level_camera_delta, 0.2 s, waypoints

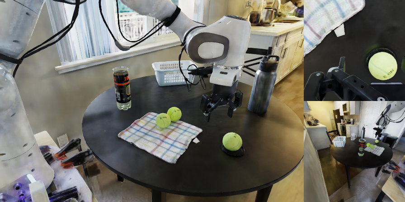R 233 390 597, -1 100 3, 97 0 26, 89. Camera 505, -1 46 89, 100 3 0

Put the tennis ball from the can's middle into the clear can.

R454491518496511500499
